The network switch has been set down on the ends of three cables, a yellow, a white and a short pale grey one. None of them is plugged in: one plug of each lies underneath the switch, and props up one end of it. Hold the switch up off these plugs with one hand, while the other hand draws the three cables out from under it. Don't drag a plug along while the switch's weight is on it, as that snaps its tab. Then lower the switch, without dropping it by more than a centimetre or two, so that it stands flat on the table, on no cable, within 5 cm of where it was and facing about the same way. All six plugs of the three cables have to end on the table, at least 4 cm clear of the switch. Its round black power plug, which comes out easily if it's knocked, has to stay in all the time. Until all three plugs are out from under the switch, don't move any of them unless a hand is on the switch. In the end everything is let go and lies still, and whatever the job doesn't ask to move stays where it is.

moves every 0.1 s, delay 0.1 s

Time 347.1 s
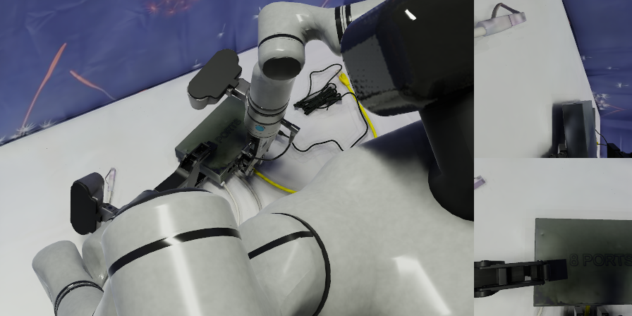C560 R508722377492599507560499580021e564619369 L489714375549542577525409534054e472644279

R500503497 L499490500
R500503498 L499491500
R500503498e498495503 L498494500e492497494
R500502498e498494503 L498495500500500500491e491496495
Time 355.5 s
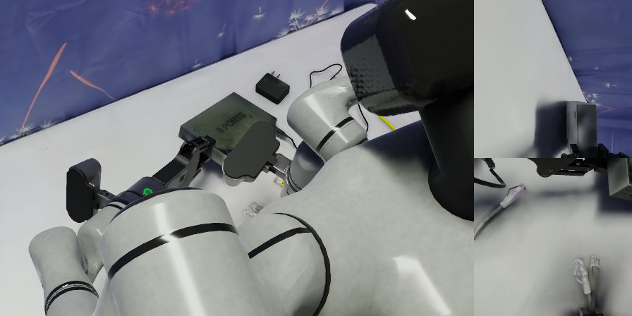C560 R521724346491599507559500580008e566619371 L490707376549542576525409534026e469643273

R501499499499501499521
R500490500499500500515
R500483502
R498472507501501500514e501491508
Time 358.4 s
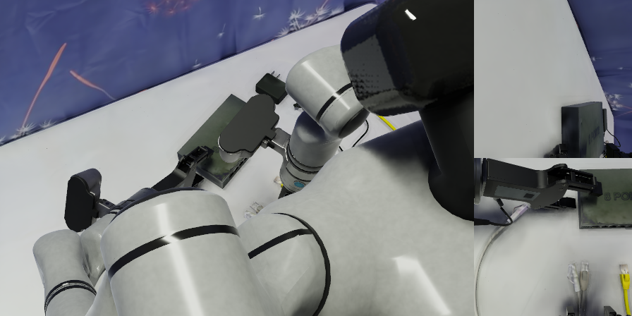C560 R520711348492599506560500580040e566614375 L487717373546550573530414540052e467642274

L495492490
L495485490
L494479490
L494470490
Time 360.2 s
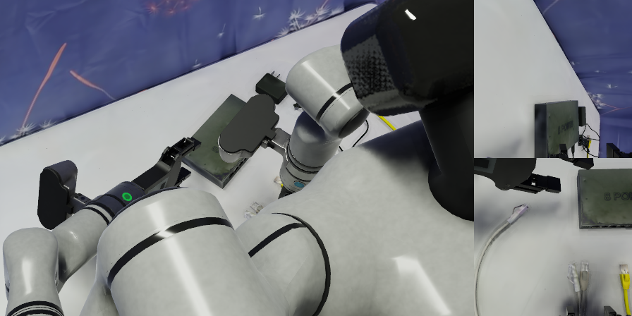C560 R520711348492599506560500580040e566614375 L483700368546550573530414540052e461636261

hold
hold
hold
hold
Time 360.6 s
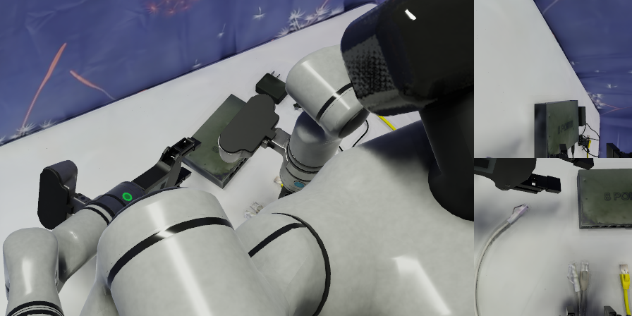C560 R520711348492599506560500580040e566614375 L483700368546550573530414540052e461636261

hold
hold
hold
hold
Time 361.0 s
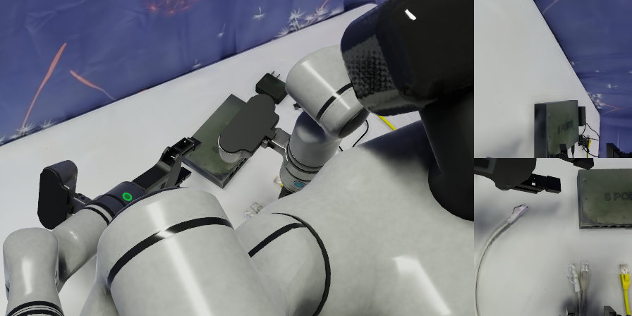C560 R520711348492599506560500580041e566614375 L483700368546550573530414540052e461636261

done
